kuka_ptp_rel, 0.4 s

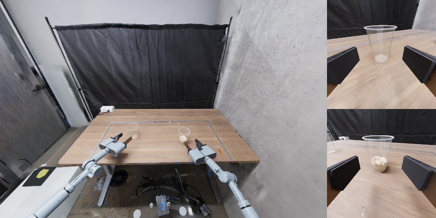R joints 113 -78 -103 -78 49 18 -34, 656 -220 90, 92 33 -21, 34 -94 0, 88. L joints -101 -75 117 -90 -11 10 -6, 707 291 89, 89 -41 -21, -42 -91 1, 88. Base. Camera 69 2 749, 85 -1 -52, 0 -100 2

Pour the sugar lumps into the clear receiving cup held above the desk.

R: PTP_REL {A1 2.50, A2 -0.12, A3 -2.39, A4 4.02, A5 1.35, A6 -2.31, A7 -0.48}
L: PTP_REL {A1 -2.20, A2 -1.29, A3 0.82, A4 4.14, A5 -0.18, A6 -1.67, A7 0.42}
